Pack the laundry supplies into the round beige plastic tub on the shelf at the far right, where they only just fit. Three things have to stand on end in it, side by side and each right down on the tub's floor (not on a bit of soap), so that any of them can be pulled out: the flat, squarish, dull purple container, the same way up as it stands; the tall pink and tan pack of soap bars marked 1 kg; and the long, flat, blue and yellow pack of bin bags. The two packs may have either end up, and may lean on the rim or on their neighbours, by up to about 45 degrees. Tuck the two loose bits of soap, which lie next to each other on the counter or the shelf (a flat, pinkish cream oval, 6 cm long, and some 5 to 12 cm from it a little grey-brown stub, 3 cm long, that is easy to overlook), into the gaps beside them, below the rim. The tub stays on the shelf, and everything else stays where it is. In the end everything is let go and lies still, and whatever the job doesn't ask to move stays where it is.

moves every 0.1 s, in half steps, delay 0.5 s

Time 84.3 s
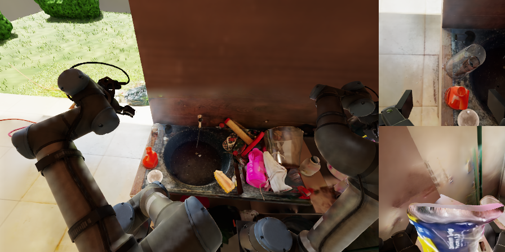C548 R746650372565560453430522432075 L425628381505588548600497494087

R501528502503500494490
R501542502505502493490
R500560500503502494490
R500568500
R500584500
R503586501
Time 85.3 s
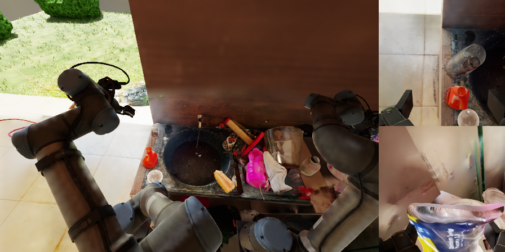C548 R746664371567558454431526433075 L425628381505588548600497494087

R507550496504500502490
R504540495505500504490
R505528493505500504490
R507526492506500506490
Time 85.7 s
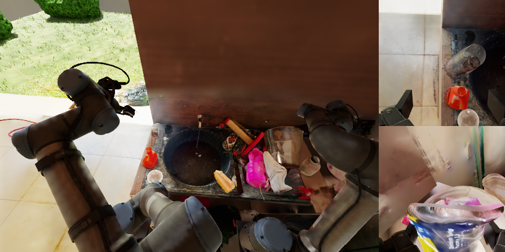C548 R746678371567558454431527433075 L425628381505588548600497494087

R508522493505500504490
R506520494505500504490
R502514496
R502512496504500502490
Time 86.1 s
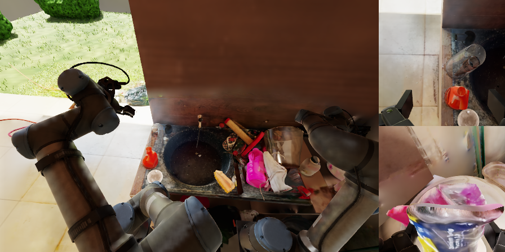C548 R747686370566560456430527434075 L425628381505588548600497494087

R502506499
R500504500
hold
hold
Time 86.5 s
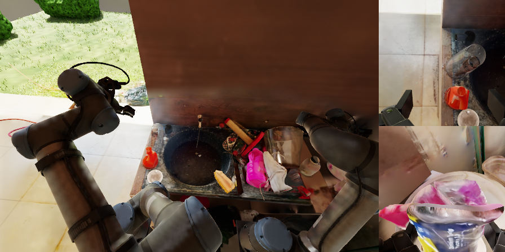C548 R748690369565563457430527434075 L425628381505588548600497494087

R500500500500500500514
R498500501500500500512
R498500501500500500512
R498498501500500500508
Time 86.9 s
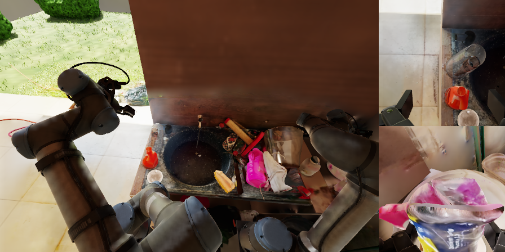C548 R749691369564564458430528435075 L425628381505588548600497494087

hold
R498498501
R492490507
R485484511
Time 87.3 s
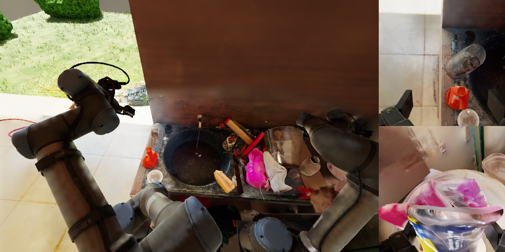C548 R748691369564564458430528435083 L425628381505588548600497494087

R471464521
R460452527
R447428537
R441418538
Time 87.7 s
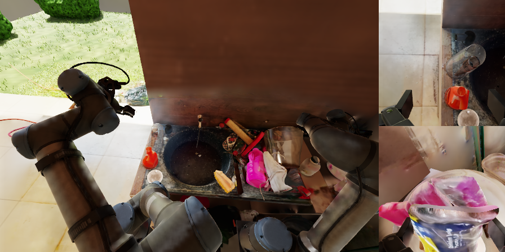C548 R748691369564564458430527435087 L425628381505588548600497494087

R444412539
R450416533
R465438524
R475456517
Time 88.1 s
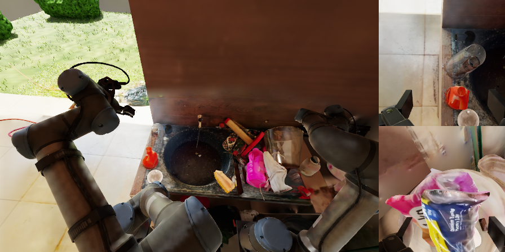C548 R741683373564564458430527434087 L425628381505588548600497494087

R491482508
R496490505
hold
hold
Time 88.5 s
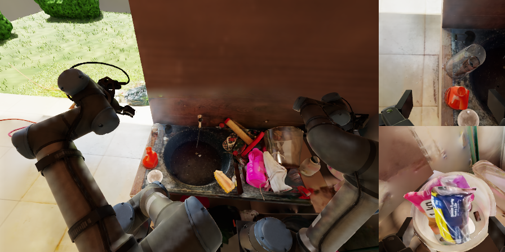C548 R733669379564564458430527435087 L425628381505588548600497494087

hold
hold
hold
hold
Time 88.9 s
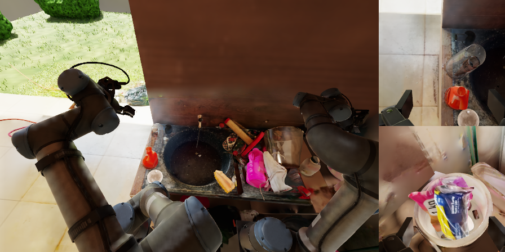C548 R731666380564564458430528435087 L425628381505588548600497494087

hold
hold
hold
hold
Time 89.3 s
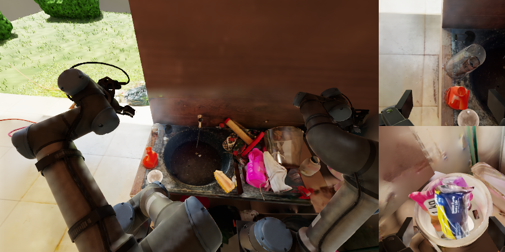C548 R731666380564564458430528435087 L425628381505588548600497494087

hold
hold
hold
hold
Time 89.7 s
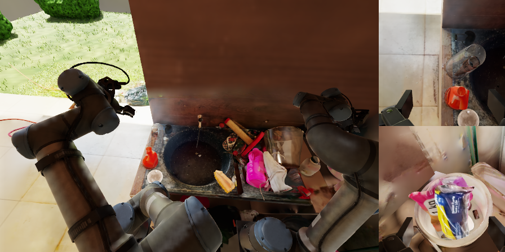C548 R731666380564564458430528435087 L425628381505588548600497494087

done
